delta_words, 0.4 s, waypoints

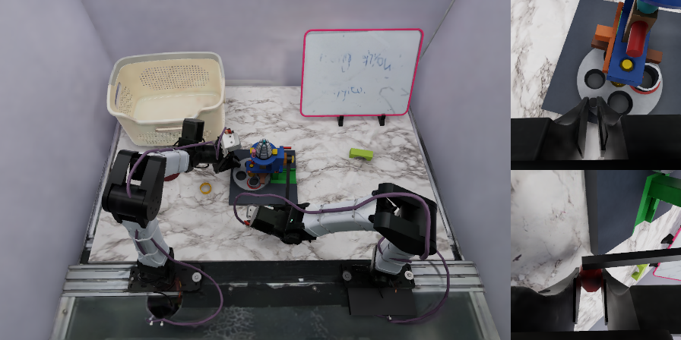R 127 900 364, 0 77 64, 3 -64 77, 24. L -53 875 526, 86 45 23, 25 3 -97, 12. Camera 940, 1 87 49, 100 -1 0

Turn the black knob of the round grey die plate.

R tipaway 0 close 24 L left 3 down 10 near 2 tipnear 2 ccw 1 tipleft 1 close 1
